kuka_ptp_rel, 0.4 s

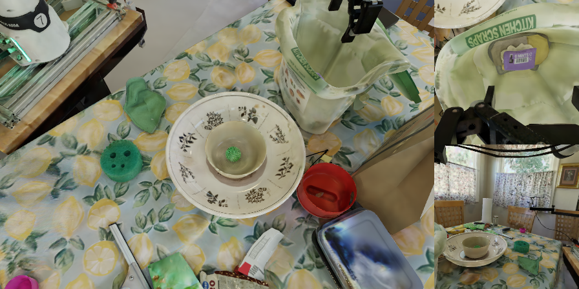R joints 11 46 10 -57 -8 103 -17, 734 219 270, 0 0 -100, -59 81 0, 87. Camera 748 -330 702, -21 39 -89, 88 48 0

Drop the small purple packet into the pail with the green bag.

PTP_REL {A1 0.00, A2 0.28, A3 0.15, A4 0.42, A5 0.04, A6 -0.09, A7 0.02}
GRIP(87.4)
